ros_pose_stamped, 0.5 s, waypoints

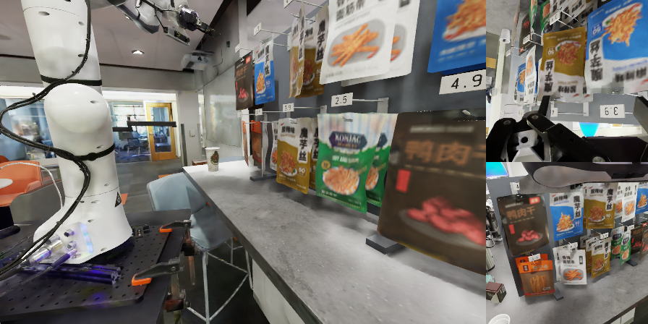R 330 368 667, 70 -47 -53, 55 83 -1, 88. Camera 316 -531 291, 13 97 -19, 99 -14 -3
pose: {position: {x: 0.3299, y: 0.3680, z: 0.6667}, orientation: {x: 0.249, y: 0.838, z: -0.146, w: 0.463}}
gripper: {position: 0.0882}

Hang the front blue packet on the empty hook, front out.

pose: {position: {x: 0.3299, y: 0.3687, z: 0.6673}, orientation: {x: 0.249, y: 0.838, z: -0.145, w: 0.463}}
gripper: {position: 0.0883}
